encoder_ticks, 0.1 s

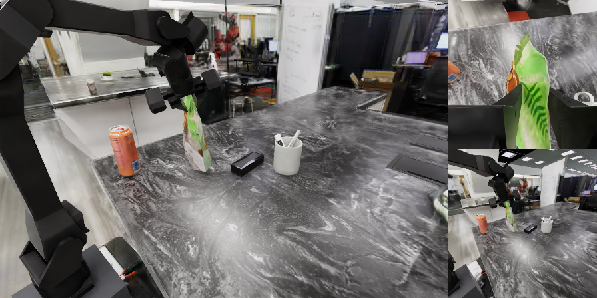R joints 6 91 86 -49 -19 -48, 401 98 218, 50 39 -77, 79 -56 24, 20. Camera 10 -374 388, 66 60 -45, 66 -75 -4
2116,3089,3021,1489,1830,1506,20

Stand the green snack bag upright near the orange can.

2226,3035,2951,1506,1829,1533,0
